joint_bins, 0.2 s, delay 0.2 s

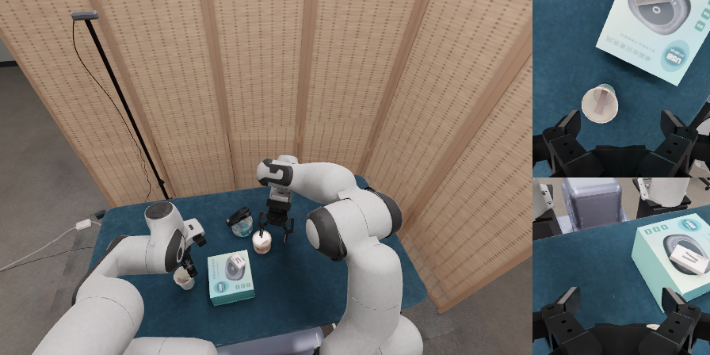R joints 11 25 2 -107 22 90 154, 419 -46 163, -70 23 -68, 26 96 6, 85. L joints -4 -40 8 -167 6 127 10, 309 264 213, 1 0 -100, -84 -55 0, 85. Camera -123 10 1106, 68 -4 -73, -6 -100 -1

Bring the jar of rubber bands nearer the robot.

127 141 113 135 149 115 127 255 122 126 123 127 124 126 127 255
